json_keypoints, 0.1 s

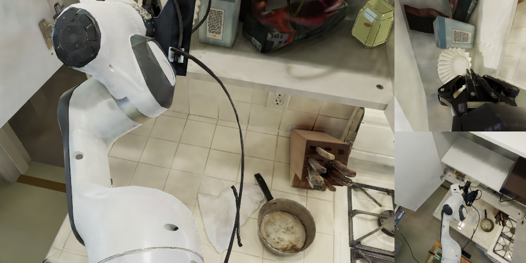R 740 244 548, 85 1 -53, -53 -1 -85, 8. Camera 148 10 993, 60 16 -78, 25 -97 0
{"arm": {"points": [638.6, 241.9, 612.2, 747.7, 243.8, 560.2, 732.9, 243.6, 536.6]}}

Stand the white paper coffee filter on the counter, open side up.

{"arm": {"points": [639.1, 241.6, 611.9, 748.1, 243.1, 559.8, 733.6, 242.9, 536.6]}}
